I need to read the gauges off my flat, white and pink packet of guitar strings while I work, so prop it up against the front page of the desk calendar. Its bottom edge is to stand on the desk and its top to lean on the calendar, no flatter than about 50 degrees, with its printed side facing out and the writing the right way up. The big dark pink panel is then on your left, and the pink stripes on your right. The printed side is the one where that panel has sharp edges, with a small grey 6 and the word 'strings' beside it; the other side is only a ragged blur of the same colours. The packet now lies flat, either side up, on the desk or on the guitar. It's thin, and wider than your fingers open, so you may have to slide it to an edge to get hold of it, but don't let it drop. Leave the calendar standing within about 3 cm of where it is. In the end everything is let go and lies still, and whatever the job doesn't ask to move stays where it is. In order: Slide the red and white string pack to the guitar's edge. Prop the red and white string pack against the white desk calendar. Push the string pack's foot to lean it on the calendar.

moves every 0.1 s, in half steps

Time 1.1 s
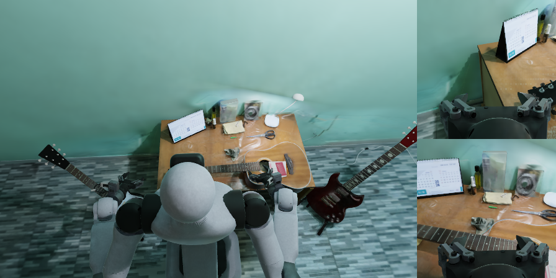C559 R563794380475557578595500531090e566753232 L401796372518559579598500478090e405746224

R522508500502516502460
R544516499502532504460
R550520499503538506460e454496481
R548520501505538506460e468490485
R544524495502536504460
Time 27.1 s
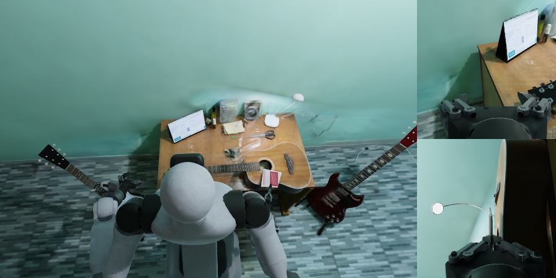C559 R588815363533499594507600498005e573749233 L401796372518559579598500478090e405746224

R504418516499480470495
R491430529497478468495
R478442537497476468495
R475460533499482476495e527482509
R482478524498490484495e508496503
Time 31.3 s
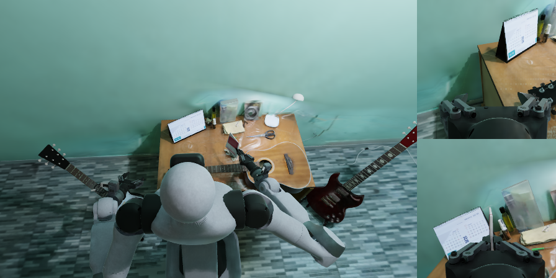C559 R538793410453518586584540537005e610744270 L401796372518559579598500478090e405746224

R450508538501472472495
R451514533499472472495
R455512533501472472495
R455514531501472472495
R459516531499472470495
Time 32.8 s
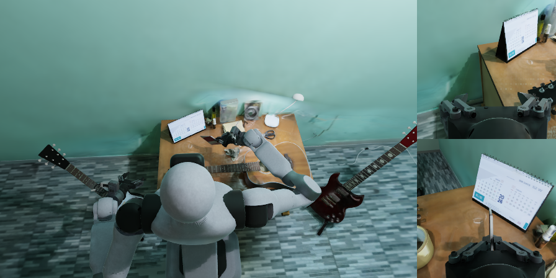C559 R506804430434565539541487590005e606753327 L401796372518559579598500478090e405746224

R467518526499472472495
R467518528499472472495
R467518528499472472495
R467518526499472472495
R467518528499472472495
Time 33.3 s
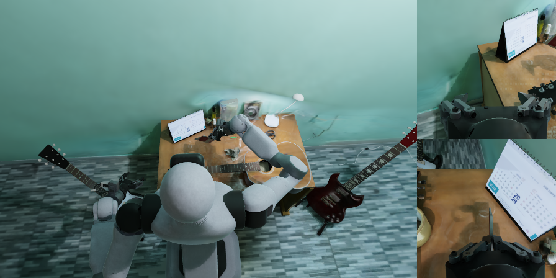C559 R497808436444580522512481598005e595749350 L401796372518559579598500478090e405746224

R467520528501472472495
R465520530501474472495
R465522528499472472495
R465520530499472472495e420452577
R467522534501474470495e413448572
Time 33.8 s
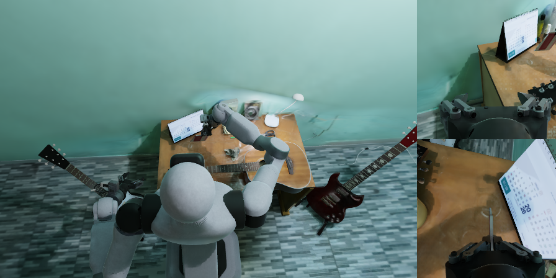C559 R485813443463592509479482596005e575740371 L401796372518559579598500478090e405746224

R471520533501476472495
R473518527499478476495
R482516524500484480495
R488514521500488484495
R492512517501490488495e454468521
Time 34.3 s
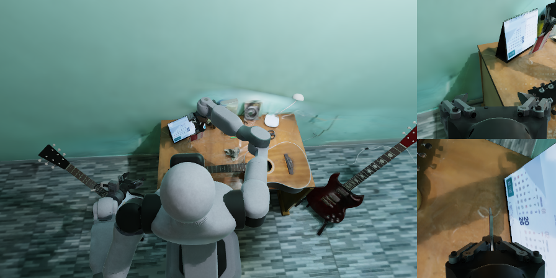C559 R478817447477597504461487591005e557733381 L401796372518559579598500478090e405746224

R494510515501492490495e462466518
R499506514501494490495
R499506510499496492495
R499506510499496494495
R499506510501496494495
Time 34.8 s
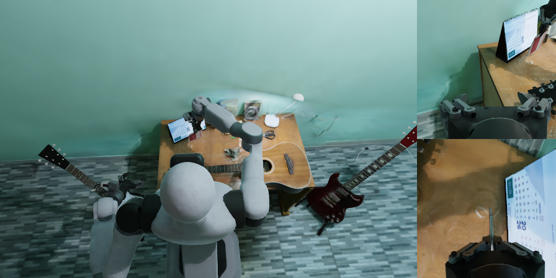C559 R475818450483599503454490588005e549728384 L401796372518559579598500478090e405746224

R499506508501496494495e473476509
R499504506499496494495e477474509
R507500509501498494495
R507500505
R506502503
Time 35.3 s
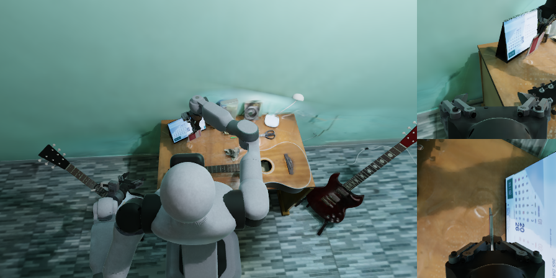C559 R474819451486599503452491587005e545725386 L401796372518559579598500478090e405746224

R506502503
R506500501
R504500502
R504500502
R504500502
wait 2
R498510504
R495518507
R490522505502500498495
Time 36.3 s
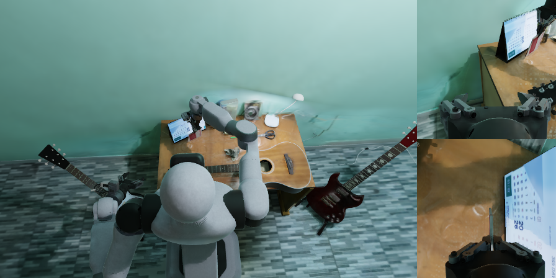C559 R474820452486599503453491588005e543726386 L401796372518559579598500478090e405746224

R492518503
R494514503
R496512502
R496514500e486494501
R496514500e486494501
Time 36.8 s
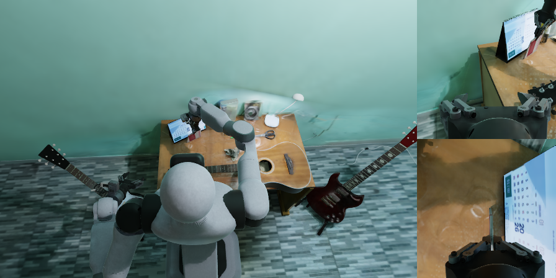C559 R473824452487599503453491588005e540726386 L401796372518559579598500478090e405746224

R500510502
R498506500
R496504498
R496502498
R496502498
R496502496
R496502496
R496502498
R498502498
hold
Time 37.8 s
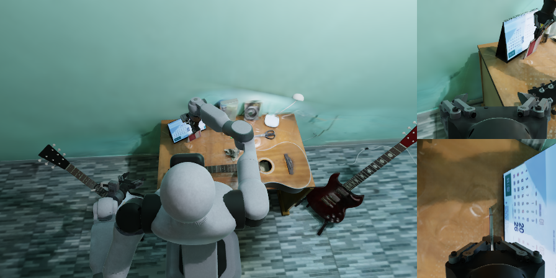C559 R473825453487599504452490587005e539726386 L401796372518559579598500478090e405746224

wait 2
R498502500500500500514
R498502502502500500512
R491500513506500503515
R489496525511500505508
R491496531511500505509
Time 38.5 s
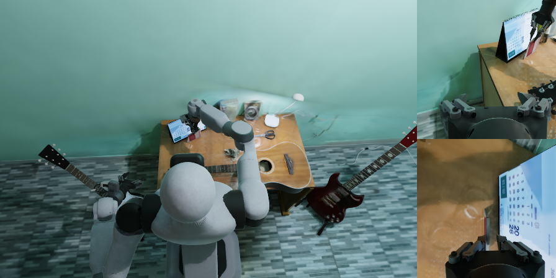C559 R471825455485599507452486587020e540727385 L401796372518559579598500478090e405746224

R489496533511500505506
R491492529506502503509
R490490519504502502507
R497476512502500502505
R503466508
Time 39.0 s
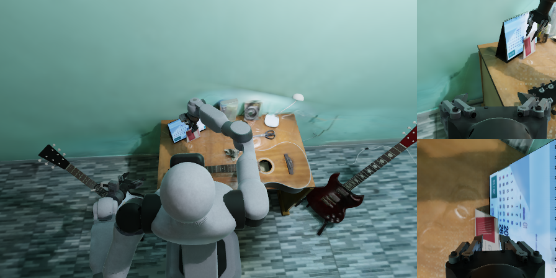C559 R469824459483598512452481586031e539726385 L401796372518559579598500478090e405746224

R507456505
R508458501
R520452478502502502500
R532446456504502502500
R536444440504500504500
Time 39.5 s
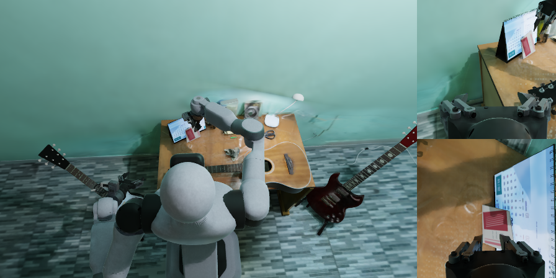C559 R475814453483598513454480586031e552722385 L401796372518559579598500478090e405746224

R529444433506496503500
R516464460
R501480488
R498490504
R501492508
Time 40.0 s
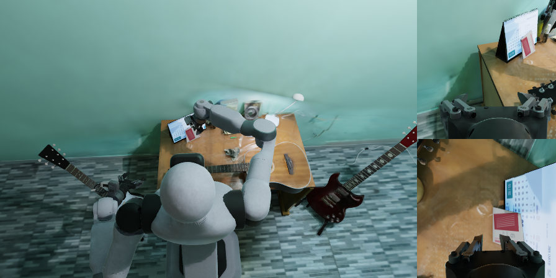C559 R477809445482597515452478585031e563719383 L401796372518559579598500478090e405746224

R501492508
R503492508
R503494506
R502496504
hold
hold
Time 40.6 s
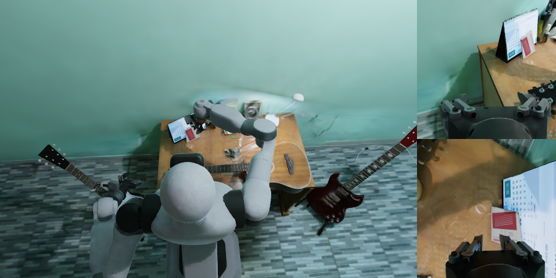C559 R478808446481597515453477585031e563718383 L401796372518559579598500478090e405746224

hold
hold
hold
hold
hold
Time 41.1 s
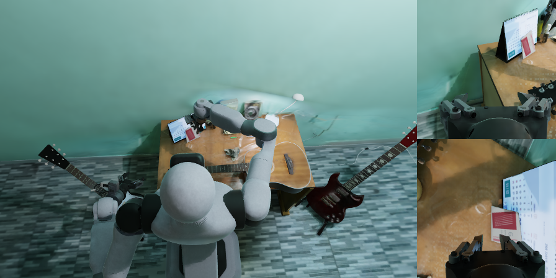C559 R478808446481597516453477585031e563718383 L401796372518559579598500478090e405746224

hold
hold
hold
hold
hold
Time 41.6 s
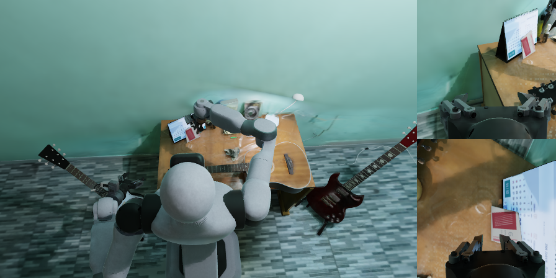C559 R478808446481597516453477585031e563718383 L401796372518559579598500478090e405746224

done
